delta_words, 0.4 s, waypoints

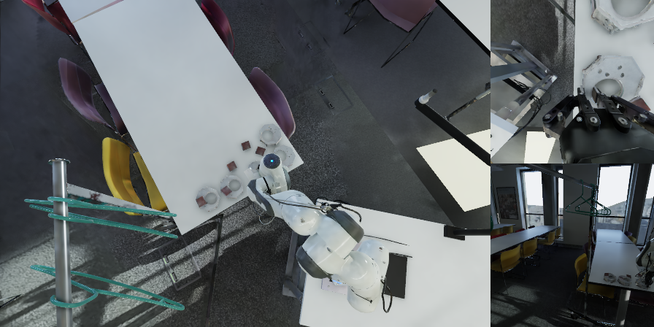R 107 1410 297, 0 100 0, -52 0 85, 23. Camera 1442, 0 97 26, 100 0 0

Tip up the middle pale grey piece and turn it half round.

R left 2 near 3 cw 1 open 23
